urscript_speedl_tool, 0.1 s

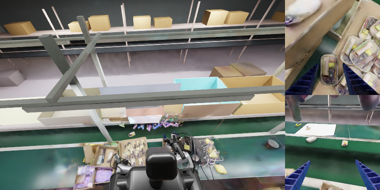R 242 1102 525, -20 26 95, 98 -1 21, 103. L -264 1282 291, -32 86 39, 77 0 64, 59. Camera 1337, -2 71 70, 100 3 0

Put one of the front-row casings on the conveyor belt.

speedl(in_tool([0.000, 0.000, 0.000, 0.00, 0.00, 0.00]), a=5) # right
rq_move(0) # right
speedl(in_tool([-0.029, -0.006, -0.005, 0.01, -0.03, -0.05]), a=5) # left
rq_move(110) # left
